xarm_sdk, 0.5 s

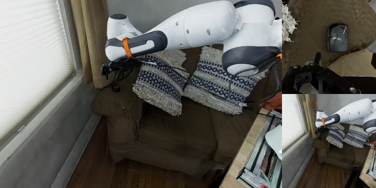R 783 286 496, 25 -7 -97, 27 96 0, 84. Camera 166 685 932, 56 -57 -60, -68 -73 6
arm.set_servo_cartesian([783.3, 285.6, 495.6, 179.8, 15.0, 164.1])
arm.set_gripper_position(850)

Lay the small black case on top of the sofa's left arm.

arm.set_servo_cartesian([759.3, 278.1, 519.0, 180.4, 13.7, 164.9])
